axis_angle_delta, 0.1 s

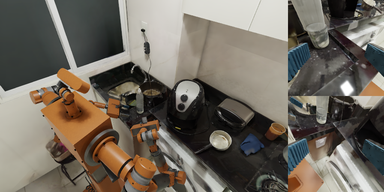R 361 -108 155, 69 41 -59, 65 -71 28, 88. L 409 141 56, 65 -65 -39, -71 -71 1, 88. Camera -150 -525 985, 56 49 -67, 65 -76 -1

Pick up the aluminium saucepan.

right position: 4.3 -4.2 -1.3; rotation: -0.81 0.44 -0.39 6.4; gripper: 8.8
left position: 0.0 0.0 0.0; gripper: 8.8
